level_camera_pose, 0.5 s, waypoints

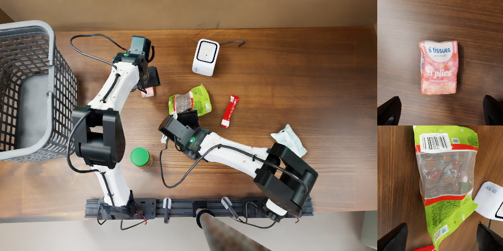R 5 810 284, 3 72 69, -22 -67 71, 65. L -170 808 425, -6 96 27, 98 0 20, 72. Camera 893, 0 95 30, 100 0 0
R501703321503572569478433571065 L458702356494596527598500520072

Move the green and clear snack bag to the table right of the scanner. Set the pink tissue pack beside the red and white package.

R498713330503572569478433571064 L456716360493596526597500526072
